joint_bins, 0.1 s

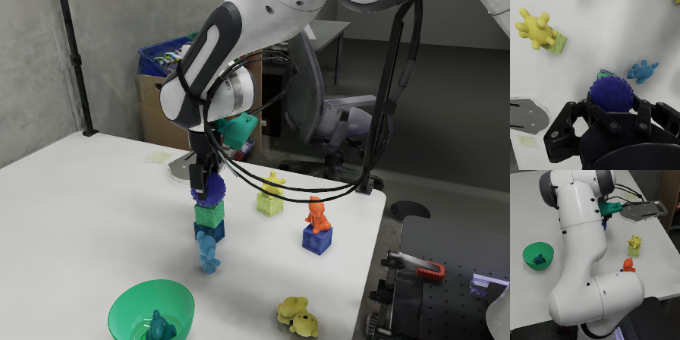R joints 2 46 -20 -97 22 140 -36, 644 -190 143, 1 0 -100, -13 99 0, 75. Camera 242 506 644, 33 -81 -49, -93 -38 0

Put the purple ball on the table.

129 125 127 127 127 126 129 102
